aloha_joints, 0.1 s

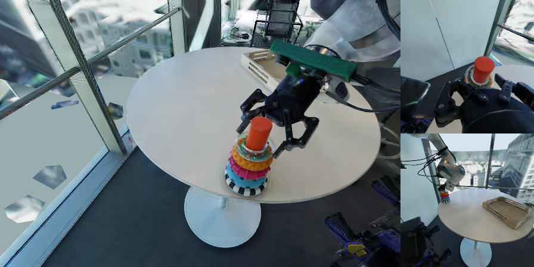R joints 6 16 8 -127 66 120 45, 468 302 133, -17 80 -57, 98 21 0, 88. Camera 291 530 438, 61 -34 -71, -49 -87 0
[0.101, 0.277, 0.146, -2.223, 1.158, 2.093, 0.779, 1.00]

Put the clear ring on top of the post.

[0.071, 0.268, 0.092, -2.215, 1.107, 2.024, 0.768, 1.00]
